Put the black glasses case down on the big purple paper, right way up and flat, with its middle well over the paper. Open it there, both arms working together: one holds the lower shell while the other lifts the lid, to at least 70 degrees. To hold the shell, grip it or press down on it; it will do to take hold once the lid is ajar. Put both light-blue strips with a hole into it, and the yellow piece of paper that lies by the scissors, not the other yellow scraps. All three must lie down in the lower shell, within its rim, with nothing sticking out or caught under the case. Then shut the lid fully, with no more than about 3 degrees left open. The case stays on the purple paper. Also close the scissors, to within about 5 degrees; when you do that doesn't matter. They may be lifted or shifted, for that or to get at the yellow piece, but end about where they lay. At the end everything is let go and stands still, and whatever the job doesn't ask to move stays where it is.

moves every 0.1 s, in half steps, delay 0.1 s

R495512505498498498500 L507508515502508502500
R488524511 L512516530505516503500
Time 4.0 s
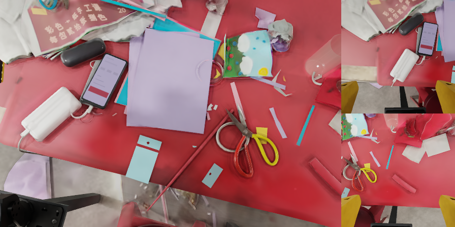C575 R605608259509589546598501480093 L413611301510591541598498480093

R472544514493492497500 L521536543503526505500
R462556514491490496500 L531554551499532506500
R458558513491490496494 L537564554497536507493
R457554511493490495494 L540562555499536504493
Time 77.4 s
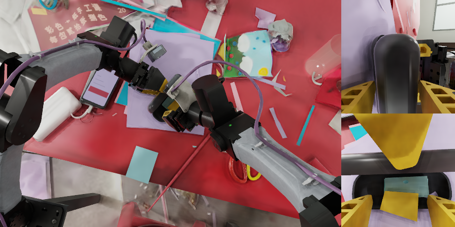C575 R505676302447573543564502577063 L500672308586531460524405479050

R498516509503502493495
R498516509503502493495
R498516509503502493492
R498516509503502493492
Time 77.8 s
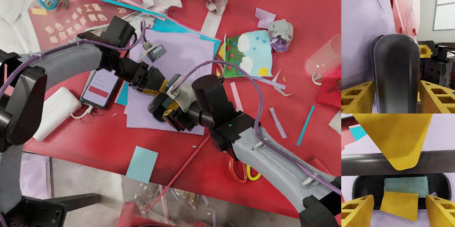C575 R505676302446573543564502577058 L500672308586531460524405479050

R497514507501502496492
R495512505501502496492
R493506505502500498492
R495500503502500500492
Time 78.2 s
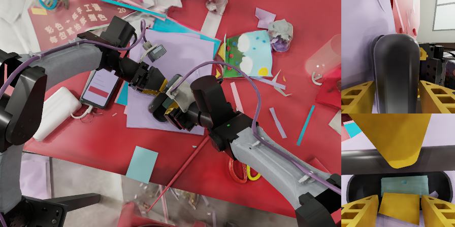C575 R505677302448573544565500576047 L500672308586531460524405479050

R498500500500500500492
R500502500500500500492
R500502500500500500495
R500502500500500500495
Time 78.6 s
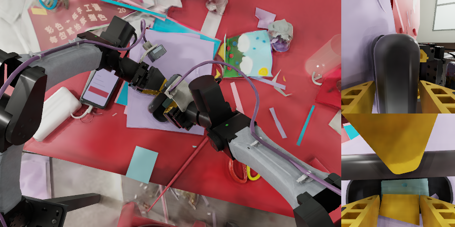C575 R505677303448573545565499576045 L500672308586531460524405479050

R500502500500500500506
hold
hold
hold
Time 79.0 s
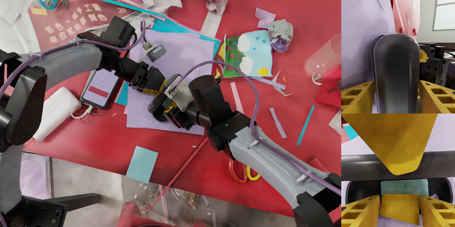C575 R505677303448573545565499576045 L500672308586531460525405479050

R502502498
R503504495498500498500
R499502496
R495498495497498496500
R486480503502496502500
R479464508506494509500
R485472509506494509500
R491486508506494509500
R494494509506494511500
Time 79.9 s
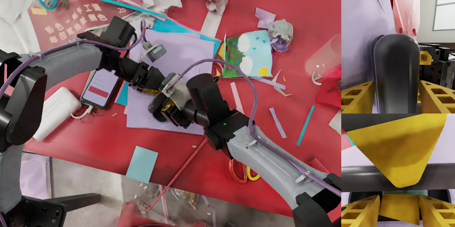C575 R503676304447572546565498576045 L500672308586531460525405479050

R495498507506494511500
R495500503504494511500
R498498498502492510500
R501502494500494508500
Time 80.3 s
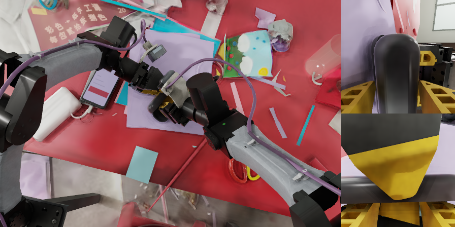C575 R501674306445568549564497577045 L500672308586531460525405479050

R504506491499494506500
R506508491497494505500
R508510490496494503500
R508510490496496503500
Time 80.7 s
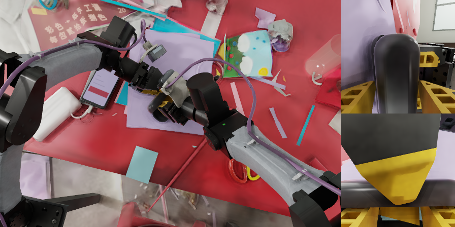C575 R501674307443566549564497577045 L500672308586531460525405479050

R509508492
R505504493
R502498498500498502506
R500494500
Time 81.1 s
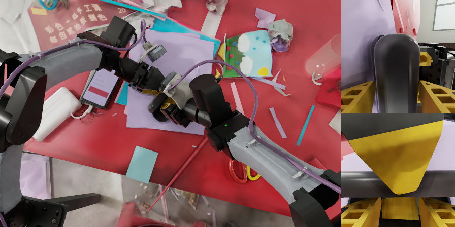C575 R502676305442567547563499578040 L500672308586531460525405479050

R500496500500500500506
R500500500500500500506
hold
R500500500500500500506
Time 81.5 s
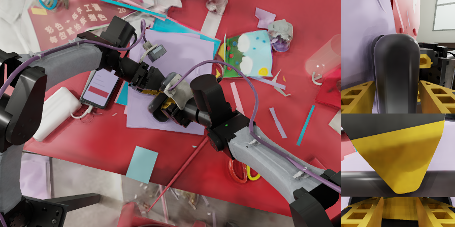C575 R502676305441566547562500578035 L500672308586531460525405479050

hold
hold
hold
hold
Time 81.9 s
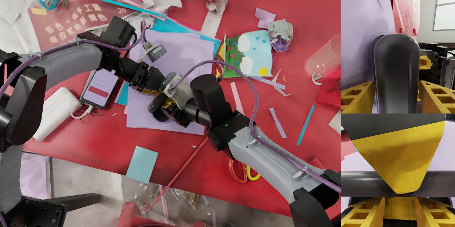C575 R502675305441566547562500578032 L500672308586531460525405479050

R503496495498500498500
R505494493495500497500
R511474485
R520456480
R538440468497500496514
R551424457497502496506
R553428457499504496511
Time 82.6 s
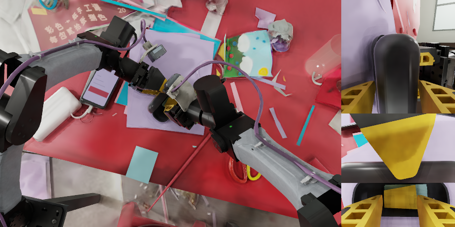C575 R505673303443568546562500578040 L500672308586531460525405479050

R545444460497502496507
R537466462495502495506
R532480465493502495500
R525484471493502495500
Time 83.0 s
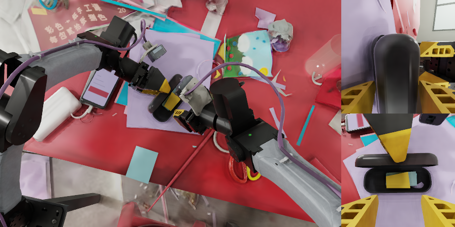C575 R511666298444568547564499577048 L500672308586531460525405479050

R529472472497502496507
R533460471500504498507
R529462474
R517468482
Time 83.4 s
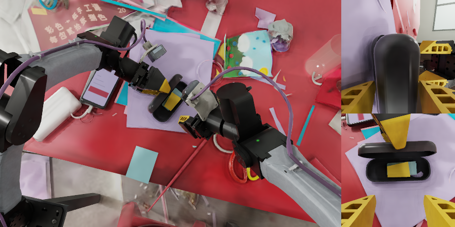C575 R515665295445569547565500576055 L500672308586531460525405479050

R508480488
R508488488
R508488488
R508488488
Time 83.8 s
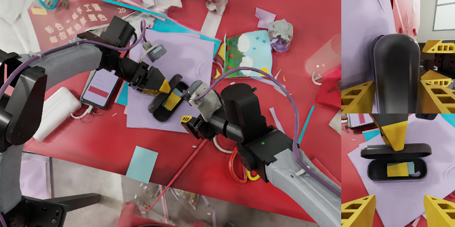C575 R516663295445569548565499576055 L500672308586531460525405479050

R506488491
R505488495
R504494497
hold
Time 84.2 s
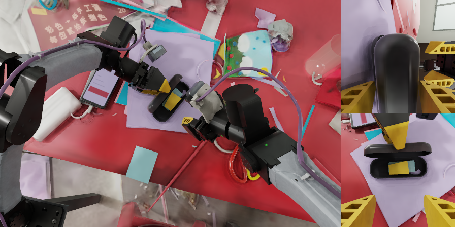C575 R516661293445569547565500576055 L500672308586531460525405479050

hold
hold
hold
R507496495498500498507 L500504498505500513500
R515494485495500497507 L497508496511498524500
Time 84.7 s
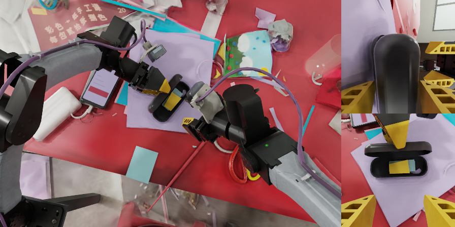C575 R517662293446570547565500576056 L500672308586531460525405479050

R526480476497502496515 L497508496519498535500
R533470471498502498512 L499506496524496540500
R535462473500504500518 L500502498526496540500
R536460476500504500512 L502498498526498540500
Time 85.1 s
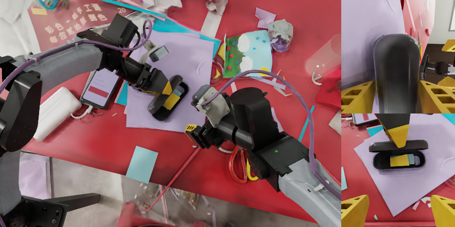C575 R520658290447571547566500575075 L500673308580548465539413470050

R529468480500504500512 L504496497526498540500
R523476483500502500507 L504492497526496540500
R514492489 L505490497528496539500
R507502495 L506486499528496537500
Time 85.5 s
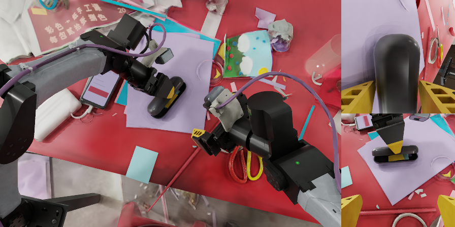C575 R525651287447569550568499574089 L500675308568569475556429457050

R502506498 L506486499528496537500
R500506498 L506484501526496538500
R500504498 L504484501528494537500
R500504498 L505484503528494537500
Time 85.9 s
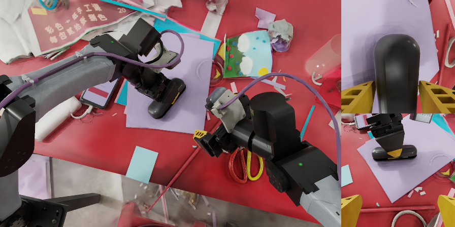C575 R526651287448570549568499573090 L500676307553584487568449447050

R498504500 L502488502528494537500
L502492502528492539500
L500496502528492539500
L500498502528492539500
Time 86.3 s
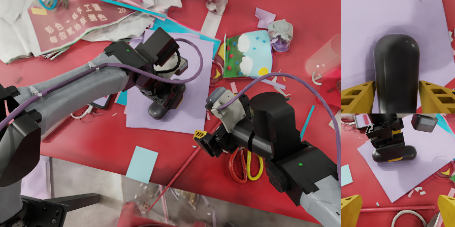C575 R526651286448570549568499574090 L501676307535594500576472441050

L507498503525494534500
L515502501522496530500
L516510501517496523500
L516518499510496518500
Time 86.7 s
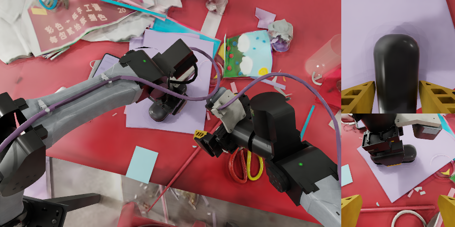C575 R526651287448570549568499574090 L502674305519597514578493438050

L511522502504494509500
L509522504499494504500
L509520502496494501518
L511520502496496501518
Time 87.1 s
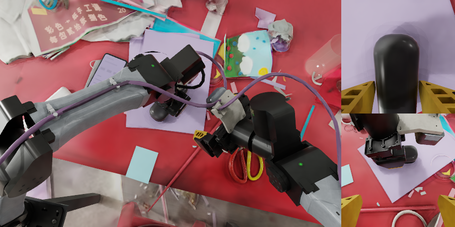C575 R525651286447570549567499574090 L502675305514597518578500437053

L504520497495496503512
L498522492491496506500
L501492494495494505500
L505462497498494502500
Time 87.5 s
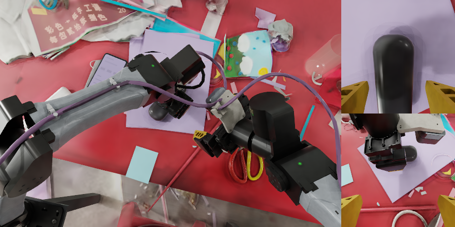C575 R525652286447570548567499574090 L502675305514597518578500437067

L510460498500494500500
L502442498503492495505
L491428496507490493505
L489416496510490488500
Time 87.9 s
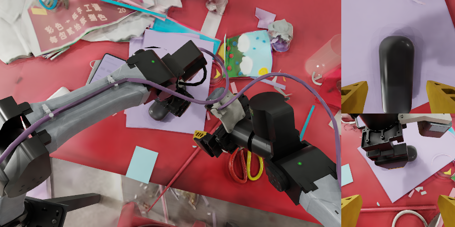C575 R525652286447570548567499574090 L501671306512598519579502438070

L478406494513488483508
L469418490513486485508
L472448491510486488500
L478462492508488490511
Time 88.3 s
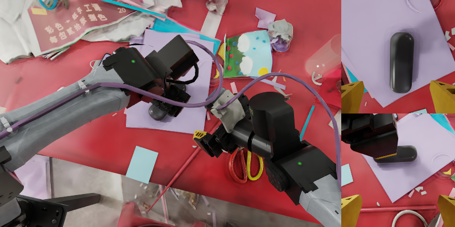C575 R525652286447570548567499574090 L497658304516595525580502441078

L483470495506490489511
L487468498508490488506
L494462501509492486500
L499460506509492484500
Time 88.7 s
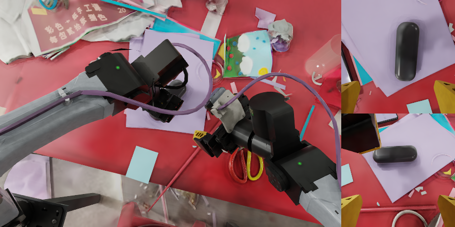C575 R525652286447570548567499574090 L492655301515595526582503442089

L504468507507492484500
L504476507507492486500
L501480506505492487500
L497480505506492489500
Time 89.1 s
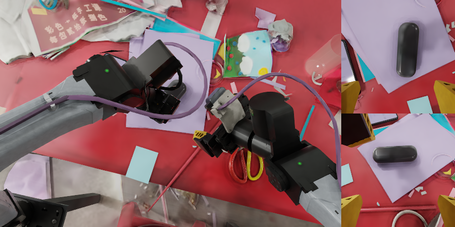C575 R525652286447570548567499574090 L490653300517594528582502443089

L499476504505492487500
L504476509505492487500
L508478511505492487500
L511482514506492489500
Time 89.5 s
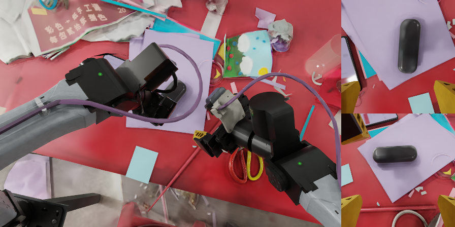C575 R525652286447570548567499574090 L489652299517594529582502443089

L511484514504492489500
L511484512504494489500
L511484512504494489500
L511484512504494489500
L508486509504496491500
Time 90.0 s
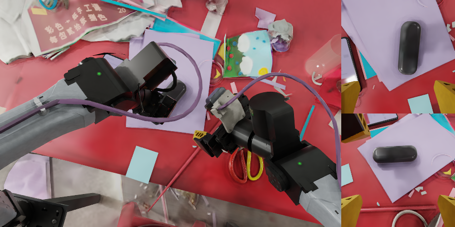C575 R525652286447570548567499574090 L489651300518594530583501445089

L507490505503498493500
L504496501
hold
L499506496
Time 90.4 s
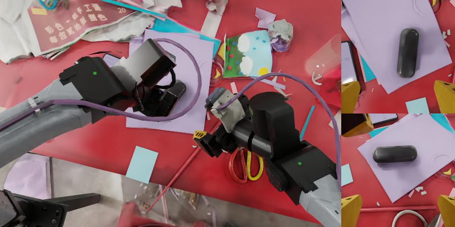C575 R525652286447570548567499574090 L490649301521592532584500446089

L499506496
L499506496
hold
hold
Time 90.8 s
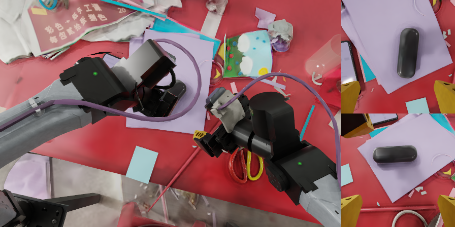C575 R525652286447570548567499574090 L490649301521592532584500446089

hold
hold
hold
hold
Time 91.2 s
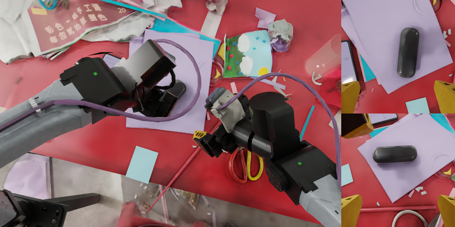C575 R525652286447570548567499574090 L490650301521592532584500446089

hold
hold
hold
hold
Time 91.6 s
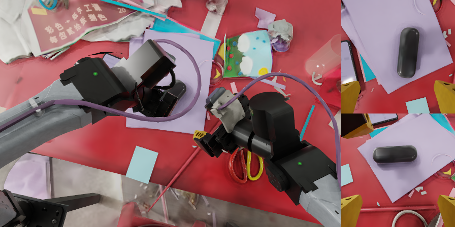C575 R525652286447570548567499574090 L490650301521592532584500446089

hold
hold
hold
hold
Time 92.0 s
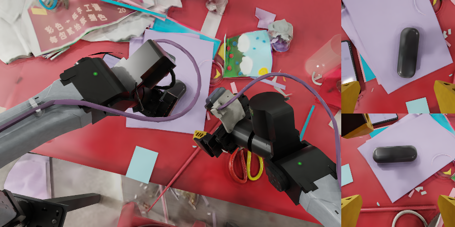C575 R525652286447570548567499574090 L490650301521592532584500446089

done
